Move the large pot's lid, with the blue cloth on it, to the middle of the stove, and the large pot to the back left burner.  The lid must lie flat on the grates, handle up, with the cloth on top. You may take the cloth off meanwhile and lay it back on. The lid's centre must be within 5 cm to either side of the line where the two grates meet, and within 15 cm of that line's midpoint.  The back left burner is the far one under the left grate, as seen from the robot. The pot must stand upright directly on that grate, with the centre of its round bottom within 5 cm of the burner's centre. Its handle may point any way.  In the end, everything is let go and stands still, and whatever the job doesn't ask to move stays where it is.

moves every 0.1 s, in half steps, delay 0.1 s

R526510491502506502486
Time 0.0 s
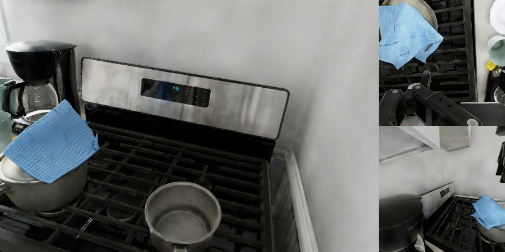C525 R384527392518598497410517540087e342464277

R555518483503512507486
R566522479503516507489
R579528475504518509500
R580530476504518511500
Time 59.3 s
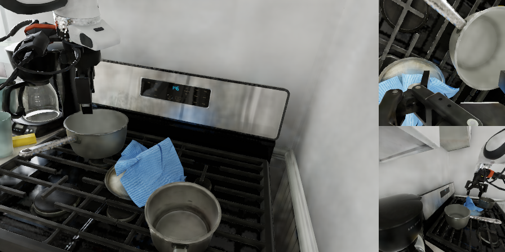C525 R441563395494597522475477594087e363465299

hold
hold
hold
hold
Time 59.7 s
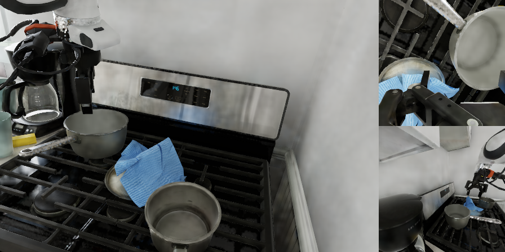C525 R441563395494597522475477594087e363465299

done
